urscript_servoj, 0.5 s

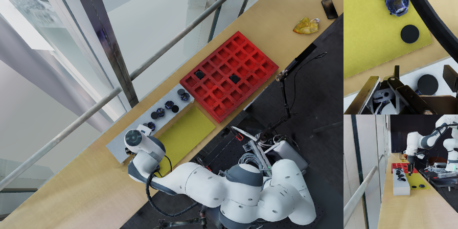R joints 63 41 -39 -97 31 130 34, 585 342 132, 2 1 -100, 38 93 2, 66. Camera 341 362 1466, 20 -19 -96, -67 -74 1
servoj([1.1054, 0.7150, -0.6728, -1.6984, 0.5386, 2.2625, 0.5976])
rq_move(63)

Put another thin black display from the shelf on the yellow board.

servoj([0.9894, 0.8696, -0.6583, -1.4346, 0.5614, 2.1299, 0.7403])
